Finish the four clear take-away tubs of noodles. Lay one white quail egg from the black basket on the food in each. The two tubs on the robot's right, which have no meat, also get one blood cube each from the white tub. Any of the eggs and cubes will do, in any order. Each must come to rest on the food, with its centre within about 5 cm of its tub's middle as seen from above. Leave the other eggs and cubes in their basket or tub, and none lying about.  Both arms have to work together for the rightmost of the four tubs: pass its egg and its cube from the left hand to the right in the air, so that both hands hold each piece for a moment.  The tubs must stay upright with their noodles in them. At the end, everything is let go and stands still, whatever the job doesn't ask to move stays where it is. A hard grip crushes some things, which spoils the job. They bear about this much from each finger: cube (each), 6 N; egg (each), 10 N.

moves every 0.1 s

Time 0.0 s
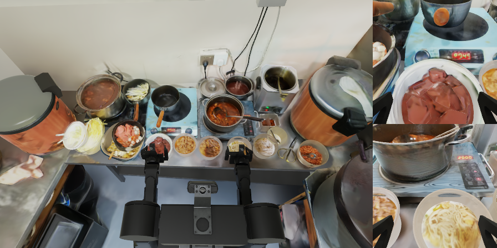C560 R568796383501540592600500499099e577790263 L455796386501539592600499500099e443790266

L502499502e499500503
L505495508500501497500e495500510
L516488517500503495500e489499522
L523480526500505494500e482497535
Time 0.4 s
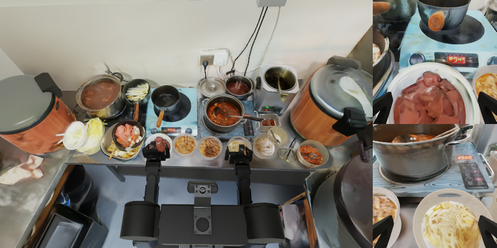C560 R568796383501540592600500499099e577790263 L459793389504540592600493499099e441789271

L529478530499507494500e477494544
L533481529496507494500e474490550
L536485527493509494500e471484555
L537488524491510496500e469478559
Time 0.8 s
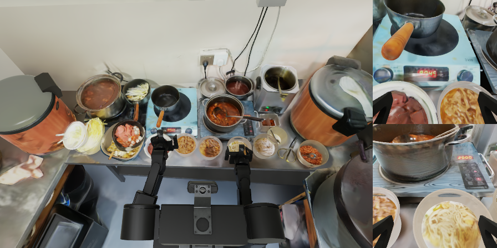C560 R568796383501540592600500499099e577790263 L473786399518546587598480490099e432785291

L531494518487509499500e468471560
L525502511483509501500e468465559
L514508505480506504500e469459556
L499514499478503508500e469453552
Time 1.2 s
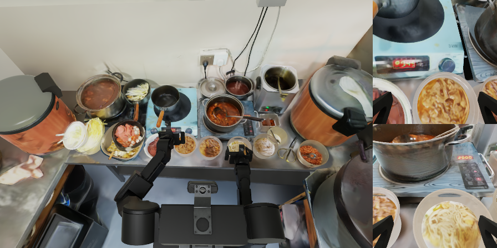C560 R568796383501540592600500499099e577790263 L483788401526569568596476488099e420771314

L487517494477501509500e470450546
L471519489476497512500e472448539
L458518486476493513500e474448533
L452514484477491513500e477449526
